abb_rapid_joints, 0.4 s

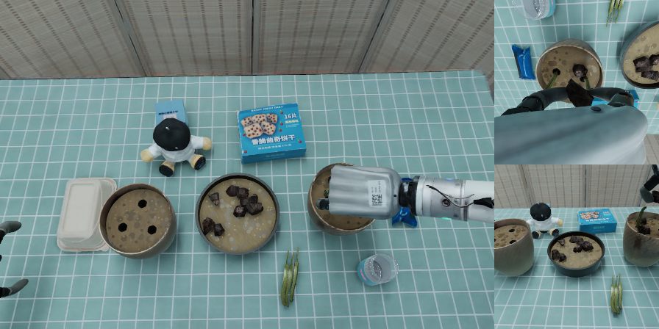R joints 64 -48 -4 -73 -138 64 32, 410 -204 225, 21 -9 -97, 5 100 -8, 22, tips 1 105 118, -9 128 143, -13 84 77, -31 89 70, -47 89 61. L joints -7 -65 -4 -90 87 83 7, 334 414 173, 46 -36 -81, 88 4 48, 96, tips -1 70 144, 10 156 152, 17 85 87, 30 82 75, 47 84 65. Camera 220 -23 861, 39 0 -92, -3 -100 -1
T_ROB_R: MoveAbsJ [63.6,-47.6,-3.8,-72.8,-137.9,64.5,31.8], vmax, fine, tool0;
T_ROB_R: g_MoveTo 22.3;
T_ROB_R: Set_thumb [1.4,105.4,118.2];
T_ROB_R: Set_index [-8.6,128.4,142.6];
T_ROB_R: Set_middle [-13.0,83.7,76.8];
T_ROB_R: Set_ring [-31.0,89.0,70.1];
T_ROB_R: Set_little [-47.4,88.6,60.8];
T_ROB_L: MoveAbsJ [-6.5,-65.2,-3.8,-90.3,87.2,82.6,6.9], vmax, fine, tool0;
T_ROB_L: g_MoveTo 95.8;
T_ROB_L: Set_thumb [-0.6,69.7,144.3];
T_ROB_L: Set_index [10.1,156.2,152.1];
T_ROB_L: Set_middle [16.6,84.5,86.8];
T_ROB_L: Set_ring [29.6,81.8,74.7];
T_ROB_L: Set_little [47.0,84.3,65.4];

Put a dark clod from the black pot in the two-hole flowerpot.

T_ROB_R: MoveAbsJ [58.7,-57.9,-5.3,-58.4,-140.9,71.6,30.3], vmax, fine, tool0;
T_ROB_R: g_MoveTo 0.0;
T_ROB_R: Set_thumb [1.4,105.1,118.6];
T_ROB_R: Set_index [-8.6,128.3,142.5];
T_ROB_R: Set_little [-47.3,88.6,60.8];
T_ROB_L: g_MoveTo 95.2;
T_ROB_L: Set_thumb [-0.6,69.6,144.3];
T_ROB_L: Set_index [10.1,156.4,152.1];
